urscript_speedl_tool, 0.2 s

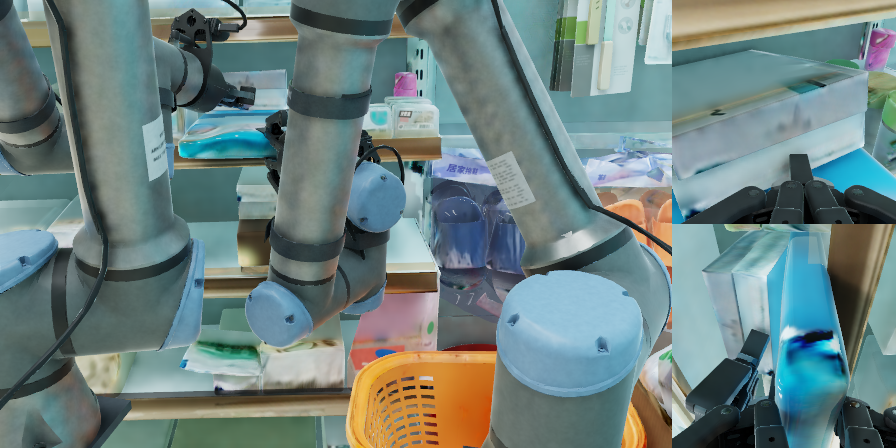R -110 263 1029, -51 -1 86, -1 100 0, 32. L -153 217 1116, 37 36 86, 92 0 -39, 0. Camera 1367, 0 36 93, 100 0 0

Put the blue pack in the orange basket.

speedl(in_tool([-0.025, -0.003, -0.047, 0.00, 0.00, 0.00]), a=5) # right
rq_move(217) # right
speedl(in_tool([-0.003, 0.002, 0.001, 0.00, -0.02, -0.01]), a=5) # left
rq_move(255) # left
